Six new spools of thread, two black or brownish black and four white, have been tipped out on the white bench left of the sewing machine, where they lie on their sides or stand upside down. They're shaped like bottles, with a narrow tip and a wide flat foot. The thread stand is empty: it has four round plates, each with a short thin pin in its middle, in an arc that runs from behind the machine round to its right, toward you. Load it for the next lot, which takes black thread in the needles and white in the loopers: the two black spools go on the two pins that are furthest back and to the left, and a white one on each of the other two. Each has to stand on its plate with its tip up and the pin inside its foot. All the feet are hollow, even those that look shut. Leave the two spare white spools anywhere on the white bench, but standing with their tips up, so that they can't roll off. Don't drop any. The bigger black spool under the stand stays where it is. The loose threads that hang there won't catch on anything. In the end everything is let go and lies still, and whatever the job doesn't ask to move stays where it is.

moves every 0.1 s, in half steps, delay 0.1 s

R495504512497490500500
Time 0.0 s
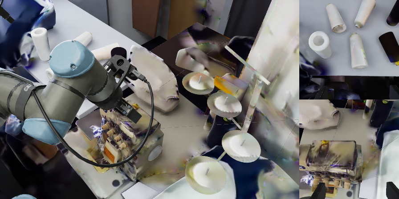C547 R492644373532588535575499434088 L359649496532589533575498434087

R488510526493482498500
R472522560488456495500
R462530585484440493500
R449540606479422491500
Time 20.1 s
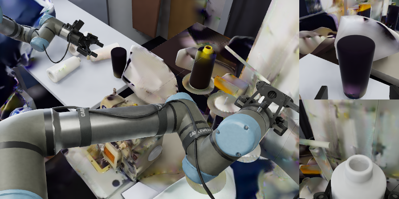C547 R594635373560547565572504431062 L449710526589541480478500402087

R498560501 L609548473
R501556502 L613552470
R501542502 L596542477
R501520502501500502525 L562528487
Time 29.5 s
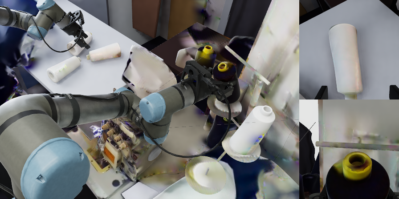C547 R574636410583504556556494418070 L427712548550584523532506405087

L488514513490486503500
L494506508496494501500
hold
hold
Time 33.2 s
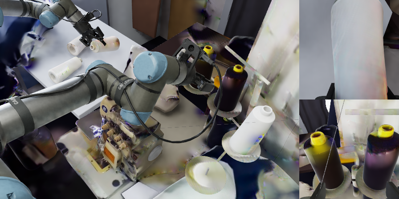C547 R551641414561557556564507424087 L446713540562576481576436491064

R395550584492482525500 L516478460426454505490
R396550585492482525500 L516478463424456507490
R399552585491484523500 L516480463424458509490
R402554586491486523500 L516484466425458511490
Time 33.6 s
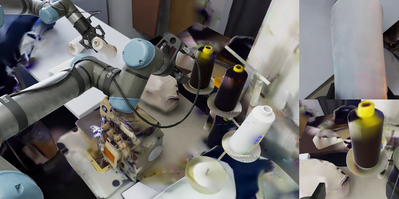C547 R531649429544567559571514431087 L449708532568565466573447543064

R401556587488486523500 L514488470429462513490
R401554587488486523500 L514492473434466514490
R399554585487486522500 L512498477439472512490
R398556584488486520500 L512502477445476512490
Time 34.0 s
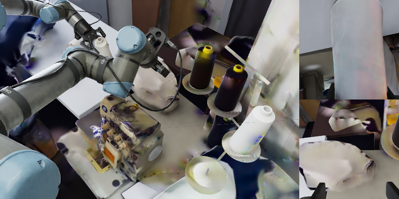C547 R513659445528577558574520436087 L451707526572553456562480576064

R397556582487488519500 L507522486464484507490
R395556581487490519500 L505538493483492504490
R397554579486490517500 L502542499
R396554578485490516500 L500532500
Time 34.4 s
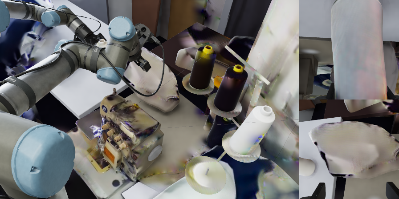C547 R494669460515584553576525440087 L453711524574547452555500584064

R396554578486490514500 L500518500498498501524
R394554576485492513500 L499510498498498501524
R393556575485492513500 L497508497498500501524
R392554573485494510500 L499504498500500500519
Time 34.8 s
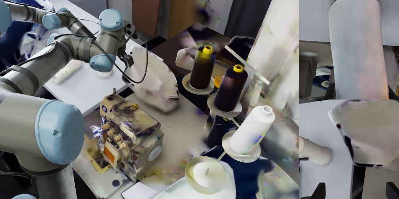C547 R475678474504589546577526442087 L453714524574547452554500584074

R392554573487494509500 L487494509500500500507
R392554573487494509500 L475484516
R392556571487494509500 L440460538
R391556569488496508500 L417442554
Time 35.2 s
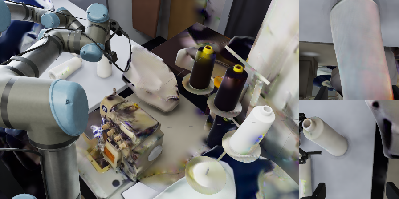C547 R455687488497593538578526443087 L449713526574547452554501584087

R389554567490496506500 L387436567511506501500
R391554569490496503500 L377442565523512502500
R389554567490496503500 L364452563536522506500
R388556566491498502500 L362458560543526508500
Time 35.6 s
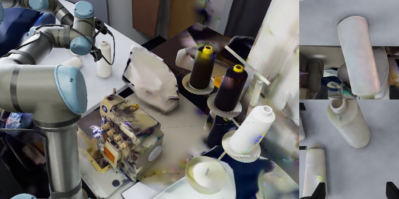C547 R435697501492595532578525443087 L429703537571552453558494581087

R387556564494498502500 L359466554552532511500
R387556564494498502500 L358470552554536514500
R391552563 L367474547552538519500
R396550560 L374478546548538520500
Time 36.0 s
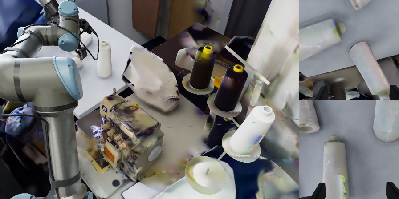C547 R414706513490596528579525443087 L403697547557571459574477562087

R421540543 L409482532534528516500
R445530528 L437488522522520510500
R476516512 L474492509508508504500
R488508505 L488494505506504500500
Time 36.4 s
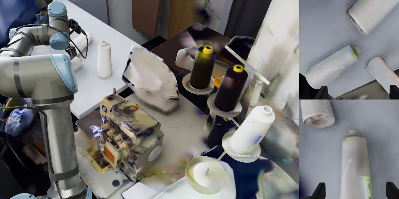C547 R401712520490596527579524443087 L388695553543583466586473544087

L500494500
R500504500 L500496500
R500504500
R500504500
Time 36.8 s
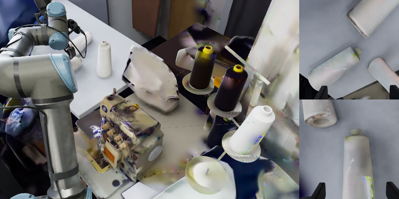C547 R400712521490596527579524443087 L387695553543584467586473543087

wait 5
R501516504
R502532509500498500500
R506576519500496500500
R511608525500494500500
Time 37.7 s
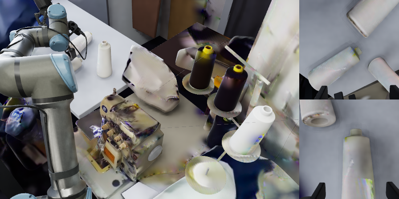C547 R401717522490596527579524444087 L387694553543584467586473543087

R503622529
R495610528
R491578521
R494552515
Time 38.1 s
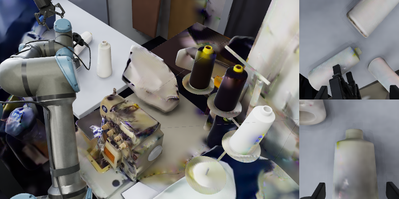C547 R401737527490596527580524446087 L387694553543584467586473543087

R498522507500500500460
R498510504500500500460
R500500500500500500460
R500500500500500500460
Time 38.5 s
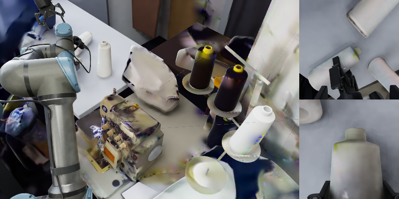C547 R400741528490596527580524446070 L387694553543584467586473543087

R500500500500500500460
R500500500500500500460
R503484497500500500460
R505466496
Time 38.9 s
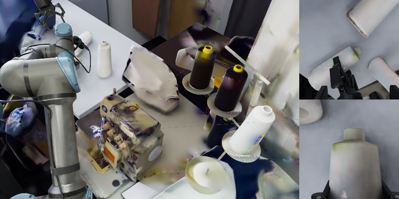C547 R400741528490596527580524446066 L387694553543584467586473543087

R514418488500500503490 L509506513505508503500
R523380483 L516514528510518505500
R540358464505500512490 L536532567524538513500
R551362449506498516490 L549546595533554517500
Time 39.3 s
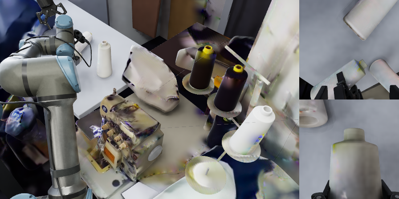C547 R403727525488596526580525445066 L389696557539586468590473535087

R565372429509498523490 L564556616541566523500
R569376423511500525490 L568560621540568526500
R579386417515504527490 L568560618539564527500
R582390417516504528490 L566558615536560527500
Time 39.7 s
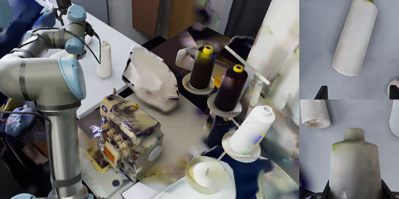C547 R415705513475592531576539447066 L400705577514597480598484490087

R589400417518506527490 L548544585525542521500
R592404417519508526490 L535530557517528514500
R598408414522512523490 L515514524508512506500
R601412412525514523490 L509508511503506503500
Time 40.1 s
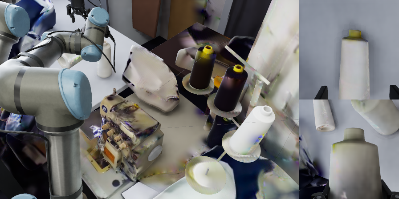C547 R431687497461582542565557449066 L408712591499600494593499464087

R601414412525514521490 L501504502
R602418411527514519490 L503504500
R601420409529516515490 L502506499
R604424406530516511490 L500506500
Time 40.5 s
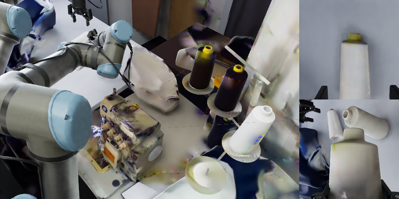C547 R450672481456568558552572454066 L408712592498600494593500463087

R602424403531516508490 L500504500
R603426402531516505490
R602432401533516498490
R603436399535518494490
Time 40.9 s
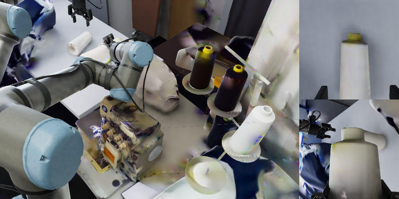C547 R469659463460553575544583464066 L408712592498600494593500463087

R602442395535518486490
R603446392534518482490
R604452391534518472490
R604458388534518466490
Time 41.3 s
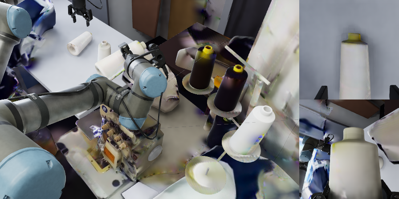C547 R489649444474538588548585478066 L408712592498600494593500463087

R603462386530520459490
R603466384528522455490
R600468383525526452490
R598472380523528449490
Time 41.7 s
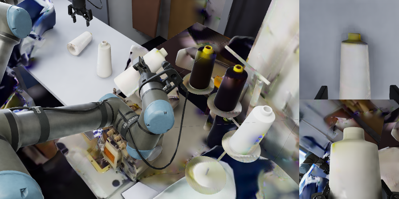C547 R508643423494525597567573485066 L408712592498600494593500463087

R597478379519530448490
R597480376516530445490
R596482374512534446490
R593484371510536447490
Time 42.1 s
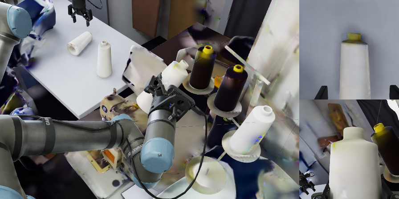C547 R526638401519510598584549478066 L408712592498600494593500463087

R589488370507538449490
R586492369504538449490
R583498366503542451490
R579504365501544452490
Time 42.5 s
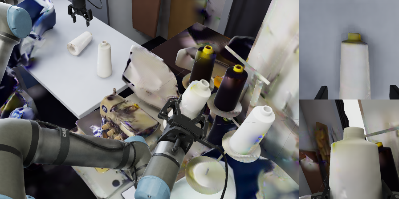C547 R543636377543496590588521459066 L408712592498600494593500463087

R572510368499544459490
R564514375499542464490
R543512408499530477490
R528510437500520484490
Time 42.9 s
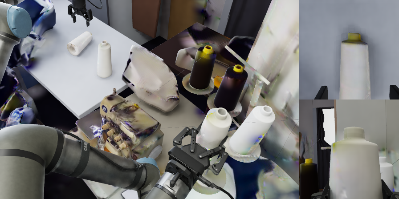C547 R556638354563482576577500436066 L408712592498600494593500463087

R511502475499508493490
R505500488
R500498500
hold
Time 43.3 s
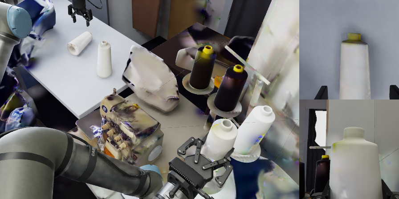C547 R558639348567479572573496431066 L408712592498600494593500463087

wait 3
R499516496501500502490 L500518500
R495534491504498505490 L500534500
R496560493502498506490 L499580496
R499570496 L496610493
R502560499 L495624491
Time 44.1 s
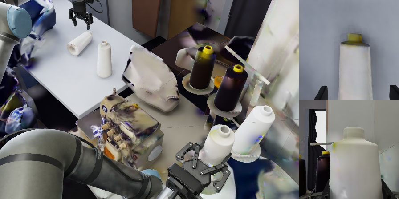C547 R558646347566480572573498432066 L408722592498600494593500463087

R500542500 L496612495
R499520498500500500521 L497582497
R500512500500500500521 L497556497
R500504500500500500521 L499524498500498500460
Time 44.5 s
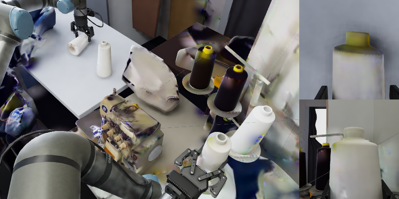C547 R558653347566480572573498432068 L408740591498600494593500463087

R500504500501500502518 L499512498500498500460
R491502489501500502505 L498502501500498500460
R482502479 L498502501502500499460
R456502454 L500500500500500500460
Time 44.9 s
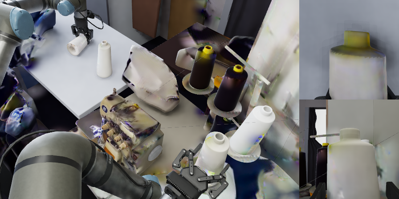C547 R557653346567480572573499432087 L408742591498600494593500464065

R436500434 L499500498500500500460
R426500421 L499484498500500500460
R428498422 L499468498
R447500443 L499426496499504498490
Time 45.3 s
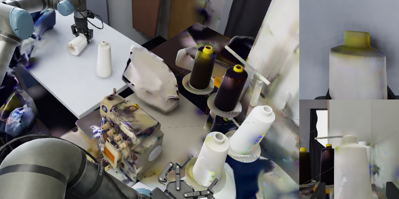C547 R546653335566480572573499432087 L408741590498600494593500464065

R462500461 L501396492497506497490
R484500485 L507390455487528485490
R494500492 L508406420476546475490
L510430392470564462490
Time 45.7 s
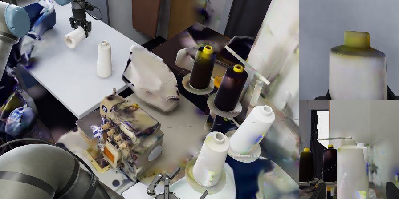C547 R540653328567480572573499432087 L408726585502599489589493454065

L512446387469564458490
L514462383473562450490
L514466383474560448490
L514474383479556442490
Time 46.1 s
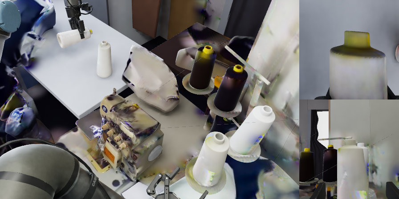C547 R540653328567480572573499432087 L411717564520592465557460428065

L515474382481554437490
L517478381484546432490
L518476379487542429490
L521478380490536427490
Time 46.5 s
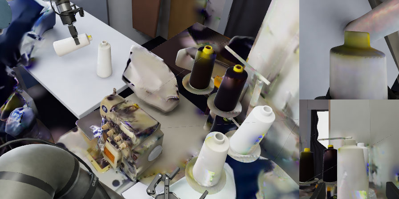C547 R540653328567480572573499432087 L414714542540573445510437423065

L526478379493532424490
L530482378498524423490
L533482375499518422490
L536482372503508424490
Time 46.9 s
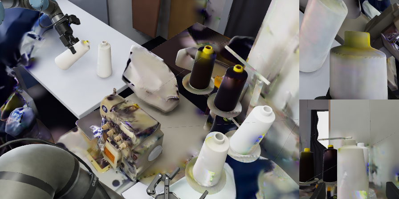C547 R540653328567480572573499432087 L419711519557547433464440428065

L537484374506502424490
L539486370510494428490
L540490371514488430490
L537494377518482440490
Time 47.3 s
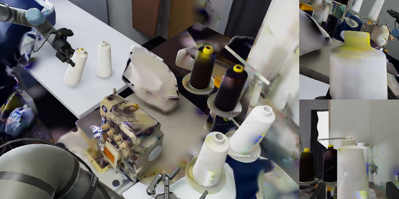C547 R540653328567480572573499432087 L426709495573518434441467426065

L534498385519478448490
L524500417514482467490
L516500445512486480490
L506500479506494492490
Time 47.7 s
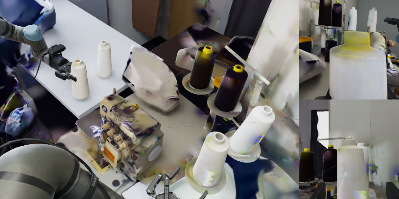C547 R540653328567480572573499432087 L431709476583501444444491417065

L502498490
hold
hold
hold
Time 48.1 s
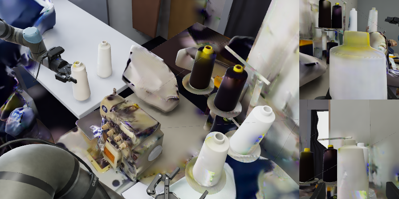C547 R540653328567480572573499432087 L432709474584500446446495416065

L500502497503500500490
L499506496506500500490
L498520494507500502490
L499528496
L500530497
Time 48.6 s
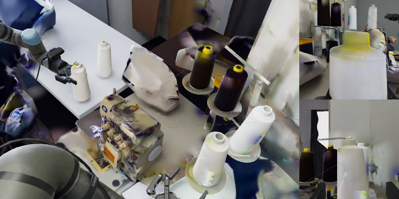C547 R540653328567480572573499432087 L432711473584502446446497416065

L500526500
L500516500500500500522
L500508500500500500522
L500502500500500500522
